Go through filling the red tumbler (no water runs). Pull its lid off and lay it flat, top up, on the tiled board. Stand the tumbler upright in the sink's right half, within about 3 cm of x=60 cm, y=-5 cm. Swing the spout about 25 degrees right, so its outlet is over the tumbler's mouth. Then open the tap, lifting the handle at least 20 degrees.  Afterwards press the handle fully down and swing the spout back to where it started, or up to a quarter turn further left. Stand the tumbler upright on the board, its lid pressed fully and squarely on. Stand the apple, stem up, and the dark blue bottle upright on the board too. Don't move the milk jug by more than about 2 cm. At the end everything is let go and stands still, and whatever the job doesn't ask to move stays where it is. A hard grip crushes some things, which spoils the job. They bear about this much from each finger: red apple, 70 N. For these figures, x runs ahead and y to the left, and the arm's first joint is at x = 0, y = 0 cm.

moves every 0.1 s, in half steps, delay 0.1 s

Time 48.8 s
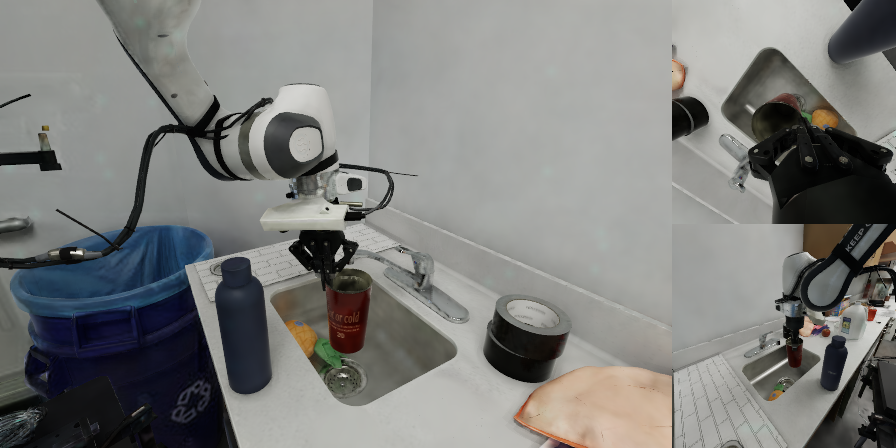C522 R489581383509600497405510528005e425448308

R363396552
R376398563
R389404579
R399408594
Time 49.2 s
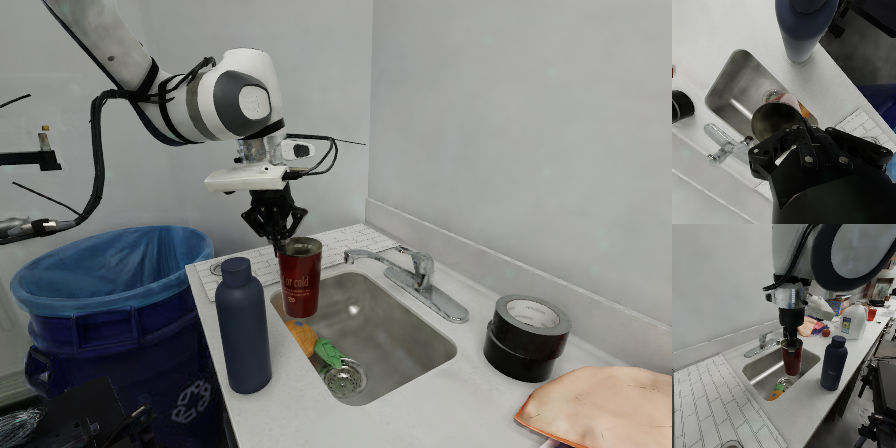C522 R466569394509600498404509528005e417444303

R412416611
R421426624
R435444641
R446462654
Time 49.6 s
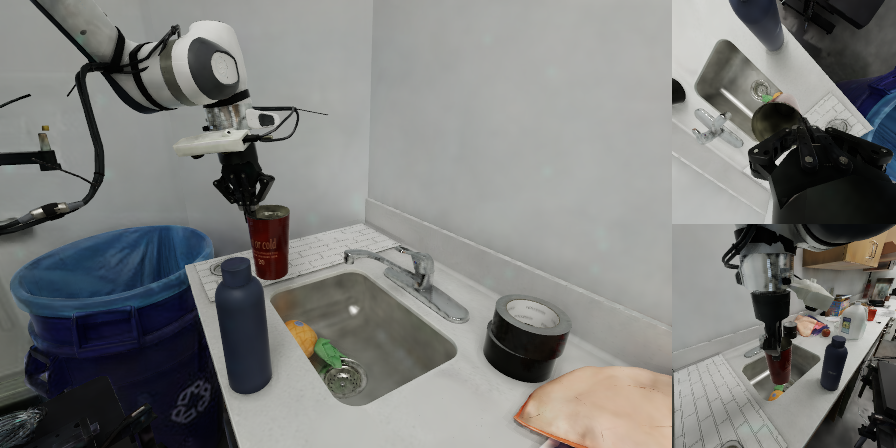C522 R450557411510600499404510528005e414445306

R460490663
R471512670
R487552653496500496495
R498582634496500496495
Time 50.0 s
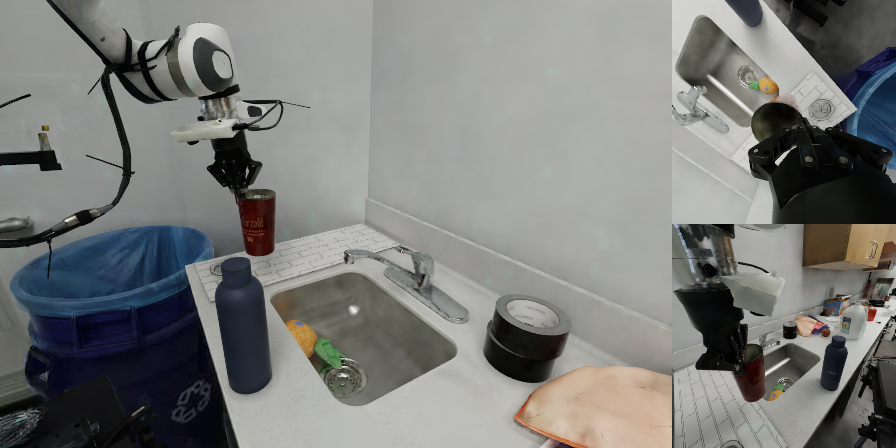C522 R440556433509600499404509528005e416452321

R508594593496500496495
R515594560497500494495
R517566536499498494496
R516538523503498492495
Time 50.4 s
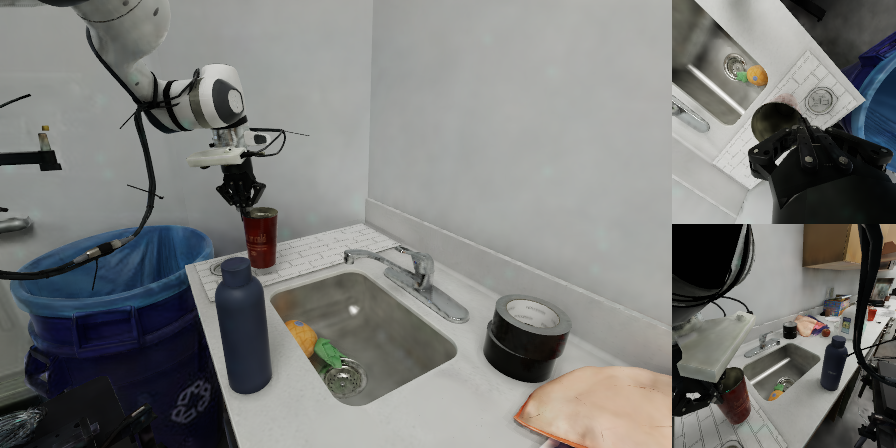C522 R439573445508600495404509528005e418465336

R515512517505498492495
R513498515505498492495
R513498511505498492495
R513504509505498494495
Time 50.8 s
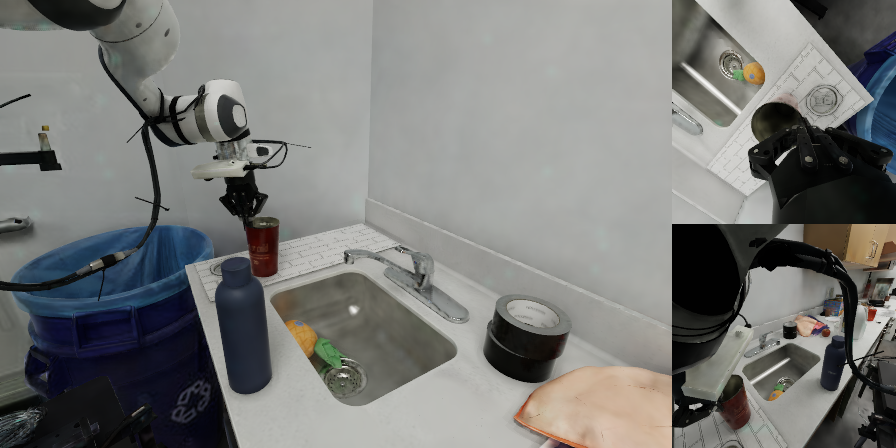C522 R439579447508600495405509528005e419468339

R513504509505496494495
R513504507505496494495
R513504507505496494495
R513504507503496494495
R514504505503496494495
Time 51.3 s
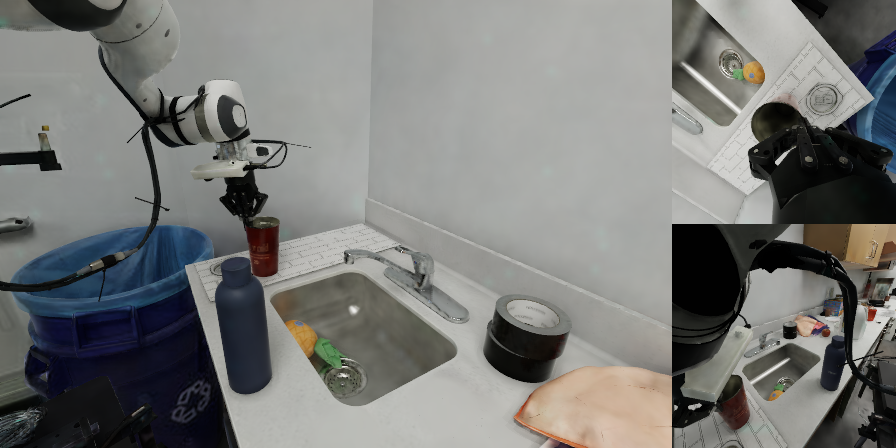C522 R439579447508600496405509528005e419468339

R514504505503496494495
R512502505503498494495
R510502503
R508502501
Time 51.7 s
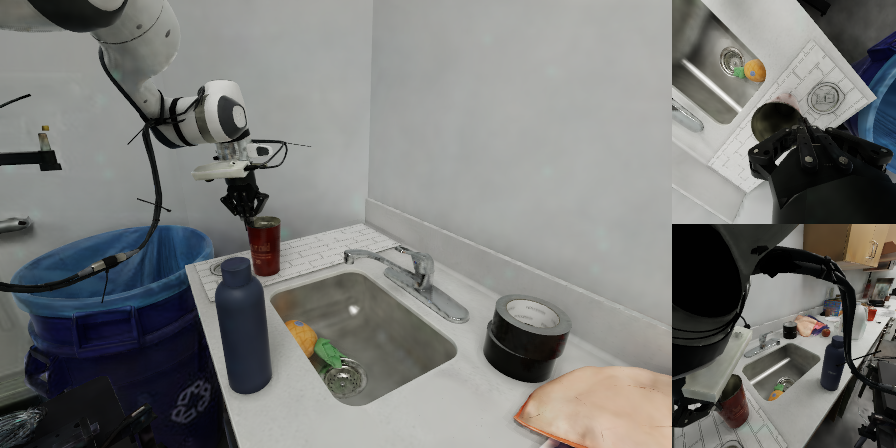C522 R440579448510599496404510527005e419468339

R504502498
R502502498
R502500496
R500500496
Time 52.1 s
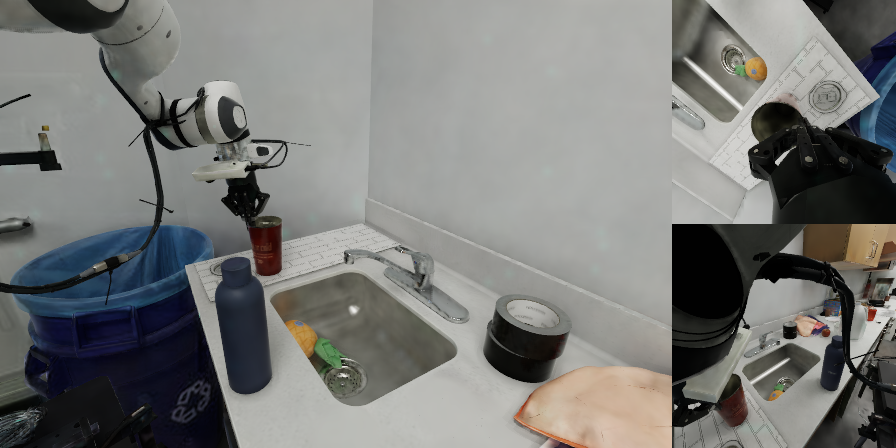C522 R441579448511599497404511527005e419469339

R500500496
R500500496
R500500496
R500500496
R500500496
R500500496
R500500496500500500524
R500500496500500500524
R500500496500500500522
R498494502500500502512
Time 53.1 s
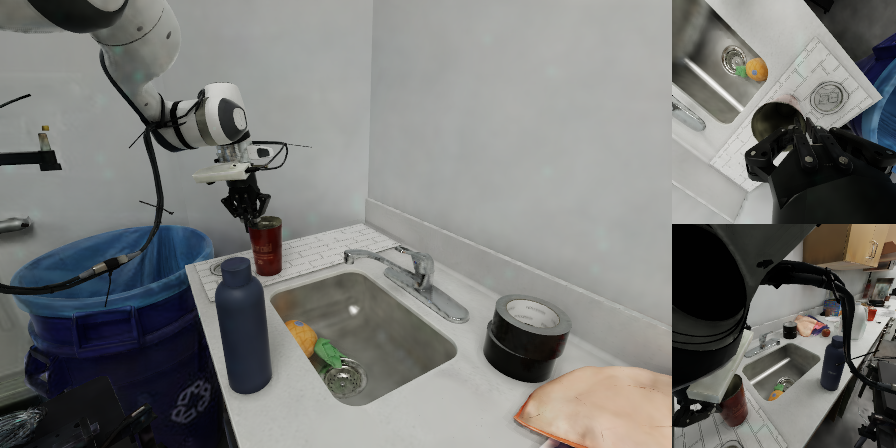C522 R441580447511599497405512528021e419469339

R495466506
R495442506
R475406508502496504500
R455380504499494506500
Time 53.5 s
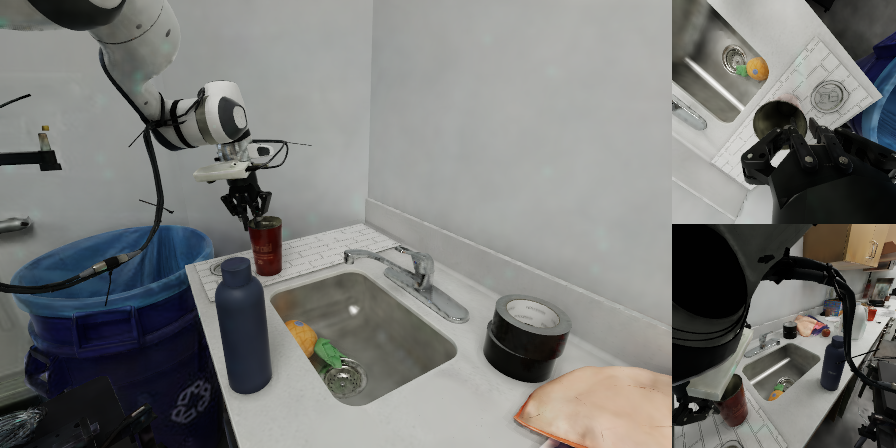C522 R442578448512599498405512528029e419468338

R420386499499490510500
R394406497499486514500
R378468491496484518500
R377524487496482520500
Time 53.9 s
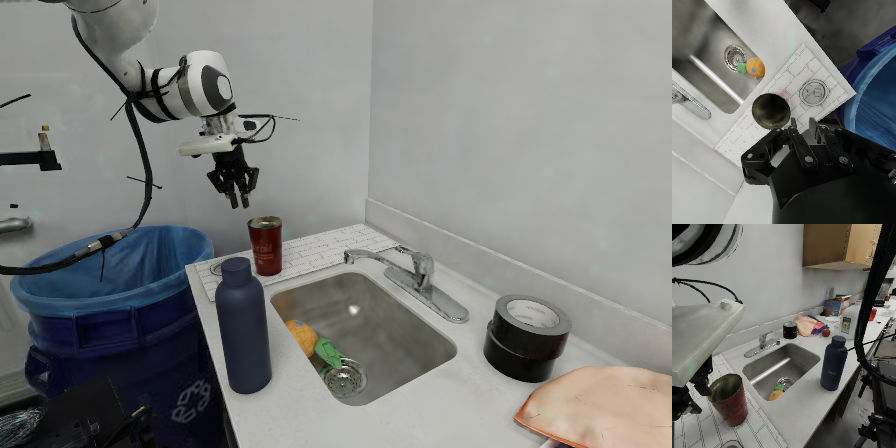C522 R432563450511599501404510525029e416463335

R389586484496482520500
R403626489498484520500
R424646497501488516500
R437652505501492512500
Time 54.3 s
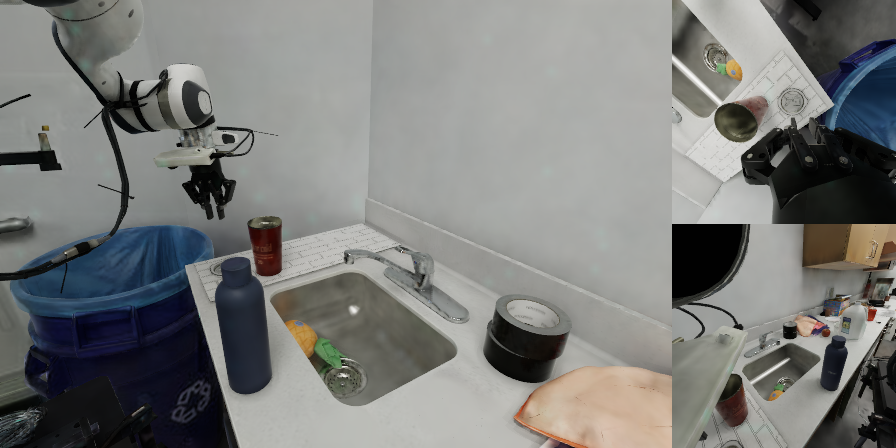C522 R417574448505600500402505518029e414464336

R455628508499494510500
R469602509499498508500
R483558511
R493524513
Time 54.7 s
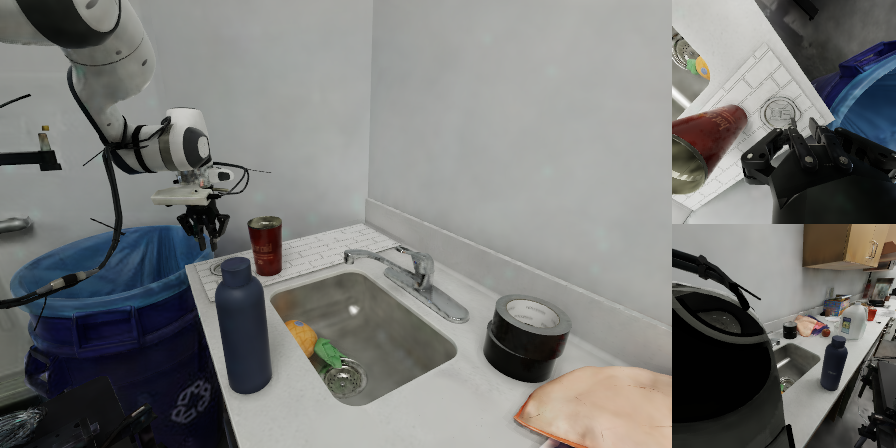C522 R410595447501600499401501515029e414471342

R497502514
R497492514
R497492514
R499492514
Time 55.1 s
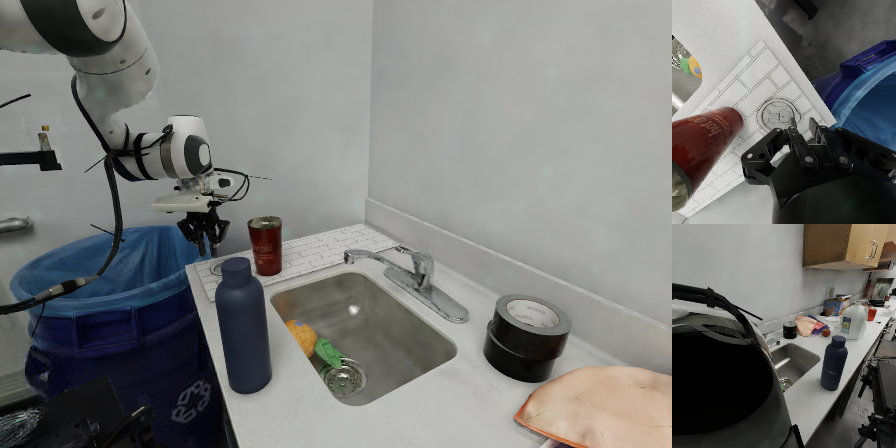C522 R410597447501600500401501515029e414472343

R497494512
R497498508
R496502502
R496504500
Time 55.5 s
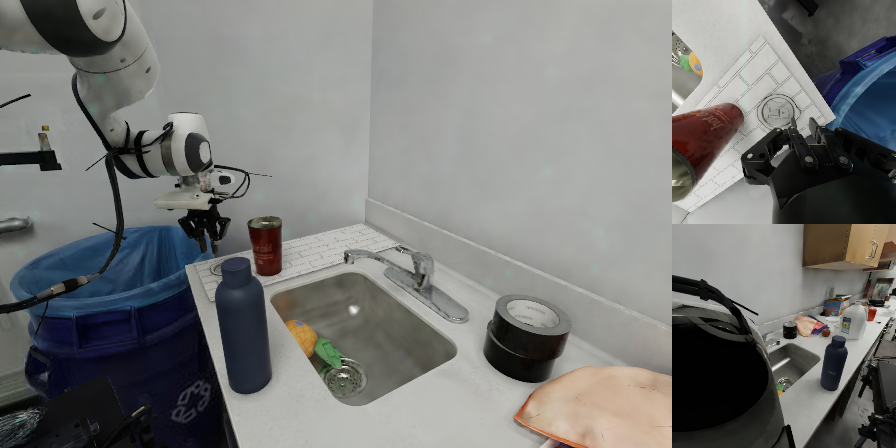C522 R410596449501600501401501515029e414473343

R496504498
R496502498
R496500498
R496498498
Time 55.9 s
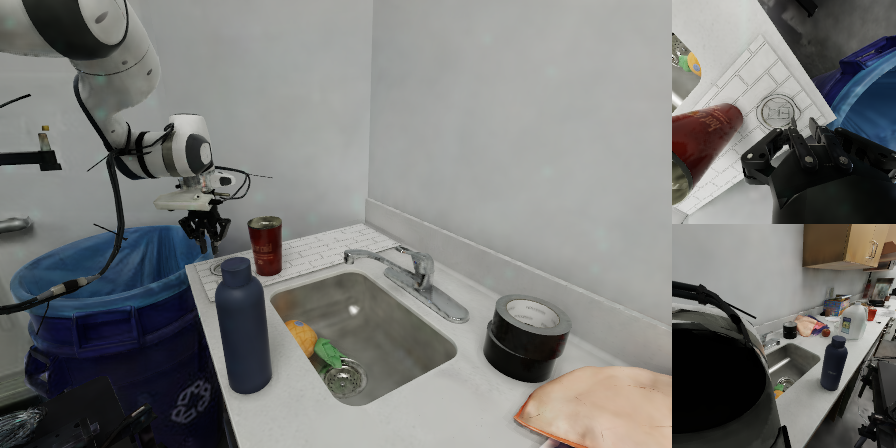C522 R410596449500600500401500515029e414473344

R496498498
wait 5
R506526503
R510552505500502500500
R511564507
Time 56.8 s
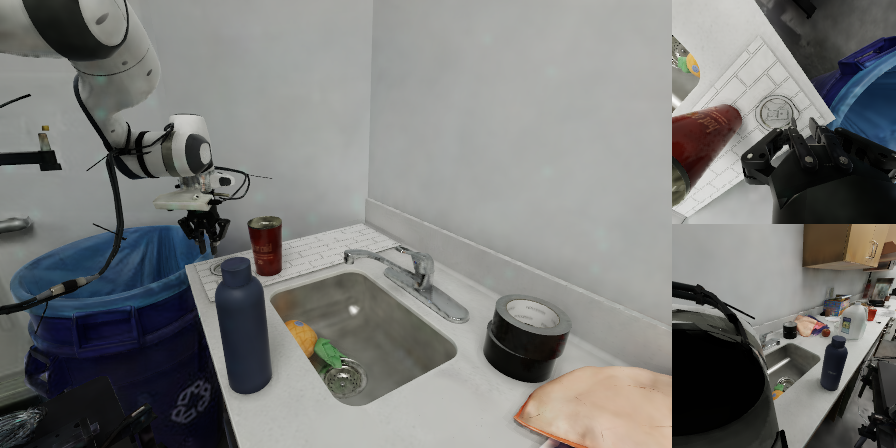C522 R409597448500600499401500515029e414474344

R515568513
R515552517
R512534519506502499500
R511520515506500497500
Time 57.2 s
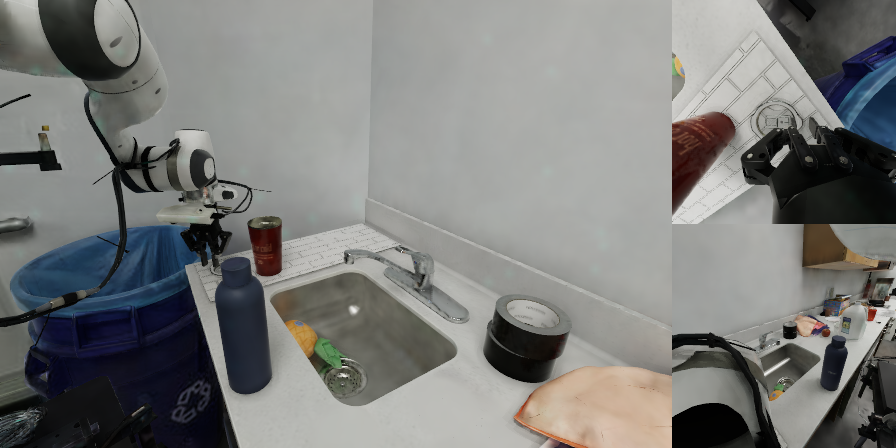C522 R410606448499600497401499516029e415478347

R509512513506500497500
R509508509506500497500
R510508505506500497500
R510510503506500497500
R510512503506500497500
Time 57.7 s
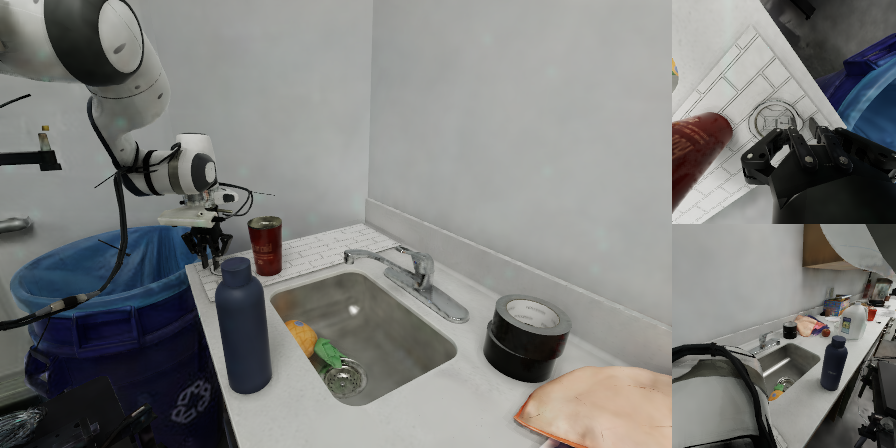C522 R410607448499600498401499516029e415479348

R510512501506500497471
R510514501504500496471
R510516499504500496475
R508516499504500496485
